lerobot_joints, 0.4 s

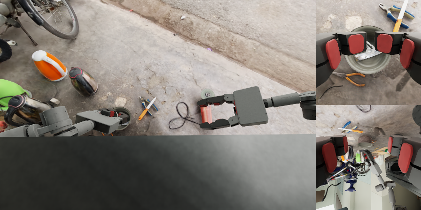R joints 139 -39 -17 50 -8 66 40, 427 -248 255, 1 85 -53, -100 2 0, 106. L joints -89 -60 154 -110 -165 -63 125, 484 248 139, 50 -17 -85, -36 -93 -3, 2. Torso joints 116. Base. Camera 139 1 1033, 41 -1 -91, -1 -100 0
{"right_j1.pos": 139.5, "right_j2.pos": -39.1, "right_j3.pos": -17.4, "right_j4.pos": 50.4, "right_j5.pos": -8.3, "right_j6.pos": 65.6, "right_j7.pos": 40.1, "right_grip.pos": 100, "left_j1.pos": -89.1, "left_j2.pos": -60.5, "left_j3.pos": 154.4, "left_j4.pos": -109.9, "left_j5.pos": -165.3, "left_j6.pos": -62.7, "left_j7.pos": 124.9, "left_grip.pos": 2, "t1.pos": 116.0, "forward.pos": 0.0, "left.pos": 0.0, "turn_left.pos": 0.0}

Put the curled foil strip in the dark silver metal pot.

{"right_j1.pos": 138.3, "right_j2.pos": -41.1, "right_j3.pos": -17.9, "right_j4.pos": 47.0, "right_j5.pos": -7.0, "right_j6.pos": 66.9, "right_j7.pos": 38.7, "right_grip.pos": 100, "left_j1.pos": -85.8, "left_j2.pos": -64.4, "left_j3.pos": 149.0, "left_j4.pos": -107.6, "left_j5.pos": -165.3, "left_j6.pos": -61.6, "left_j7.pos": 130.7, "left_grip.pos": 0, "t1.pos": 126.0, "forward.pos": 0.0, "left.pos": 0.0, "turn_left.pos": 0.0}
